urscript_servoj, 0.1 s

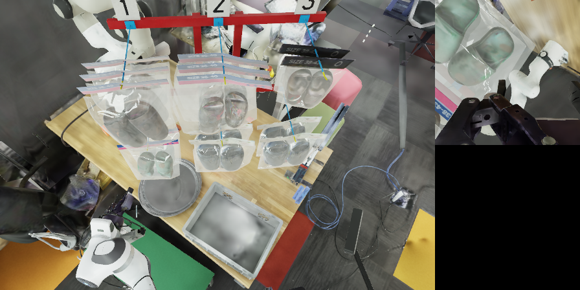R joints 88 31 -52 -102 -70 138 69, 644 402 396, 90 -31 -31, 1 74 -68, 72. Camera 190 140 1439, 49 -12 -86, -22 -98 1
servoj([1.5422, 0.5468, -0.9041, -1.7863, -1.2138, 2.4080, 1.2099])
rq_move(45)

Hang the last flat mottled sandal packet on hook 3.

servoj([1.4610, 0.5728, -0.8257, -1.7503, -1.0220, 2.4552, 1.3163])
rq_move(46)
